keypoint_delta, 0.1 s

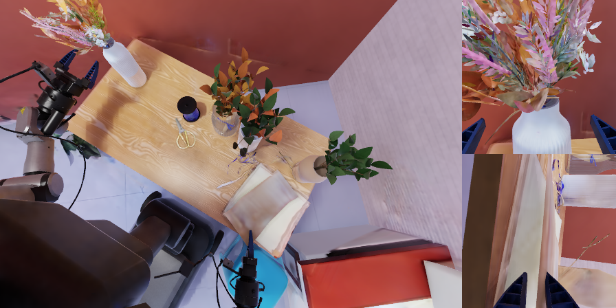R 85 822 -176, 9 28 95, 3 -96 28, 15. L -542 593 487, 52 -12 85, 85 0 -52, 95. Camera 850, 0 98 20, 100 0 0

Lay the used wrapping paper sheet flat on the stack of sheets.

R500499502501500501500491502 L500500500504500498496500502
